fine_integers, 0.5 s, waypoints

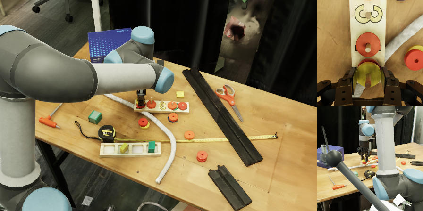R 557 -53 60, -6 4 -100, -95 -31 4, 33. Camera -304 -407 1033, 64 21 -74, 31 -95 0
55652,-5251,5963,25362,-18460,-1098,3319

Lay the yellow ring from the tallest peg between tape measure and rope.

56000,-5493,11154,25367,-18472,-1047,2029
